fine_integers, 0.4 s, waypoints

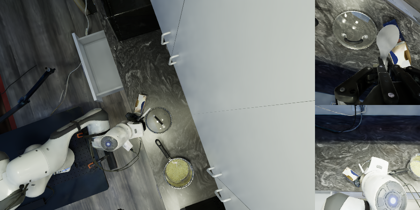R 580 54 193, 41 16 -90, -44 89 -4, 10. Camera 662 19 1404, 2 6 -100, 93 -36 0
58004,5359,19349,-6255,26105,890,1049

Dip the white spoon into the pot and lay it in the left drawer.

51459,21037,15690,-11909,25416,1303,38
